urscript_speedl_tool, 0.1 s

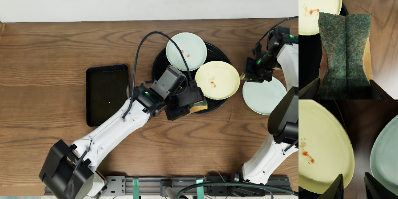R 363 772 362, -17 99 4, 95 17 -27, 24. L 107 703 229, 58 80 15, 26 -1 -96, 48. Camera 866, -2 94 34, 100 2 0

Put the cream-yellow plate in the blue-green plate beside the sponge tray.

speedl(in_tool([-0.006, 0.000, 0.061, 0.00, -0.03, -0.01]), a=5) # right
rq_move(191) # right
speedl(in_tool([0.000, 0.000, 0.000, 0.00, 0.00, 0.00]), a=5) # left
rq_move(243) # left
